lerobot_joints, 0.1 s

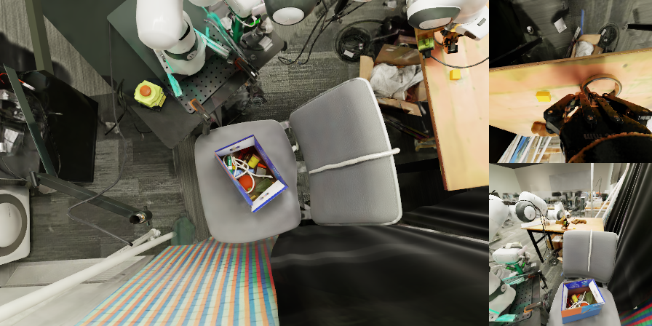R joints 48 57 1 -62 -2 143 0, 574 661 4, 27 30 -91, -75 66 0, 8. Camera 508 -150 942, -7 6 -100, 65 76 0
{"j1.pos": 48.1, "j2.pos": 57.3, "j3.pos": 1.4, "j4.pos": -61.6, "j5.pos": -1.8, "j6.pos": 142.8, "j7.pos": -0.4, "grip.pos": 9}

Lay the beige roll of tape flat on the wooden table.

{"j1.pos": 47.7, "j2.pos": 57.3, "j3.pos": 1.8, "j4.pos": -61.6, "j5.pos": -1.5, "j6.pos": 142.6, "j7.pos": -0.7, "grip.pos": 38}
